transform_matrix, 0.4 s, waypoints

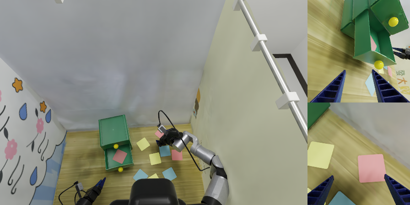R 516 -96 77, 44 45 -78, 71 -71 0, 97. L 221 291 125, 83 -34 -44, 13 -64 76, 52. Camera 67 -22 1368, 49 -2 -87, -3 -100 0
right matrix: 0.550 0.709 0.441 0.516 0.549 -0.705 0.449 -0.096 0.630 -0.005 -0.777 0.077; gripper: 0.097
left matrix: 0.540 0.135 0.831 0.221 0.687 -0.641 -0.343 0.291 0.486 0.756 -0.438 0.125; gripper: 0.052

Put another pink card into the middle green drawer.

right matrix: 0.568 0.682 0.459 0.539 0.523 -0.731 0.438 -0.122 0.635 -0.008 -0.773 0.044
left matrix: 0.539 0.134 0.831 0.221 0.687 -0.640 -0.343 0.290 0.487 0.756 -0.437 0.125
